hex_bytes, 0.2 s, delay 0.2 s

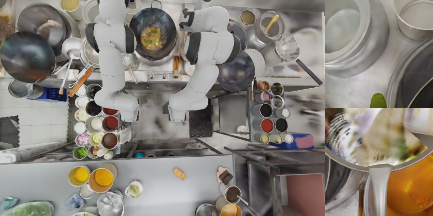R 300 813 700, 0 100 5, 100 0 -2, 11. L -257 799 855, -26 95 14, 94 22 27, 8. Camera 1053, 8 99 7, 100 -8 0

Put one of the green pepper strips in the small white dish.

800800800800800800FFF7FA5797DB8477DD770E1E
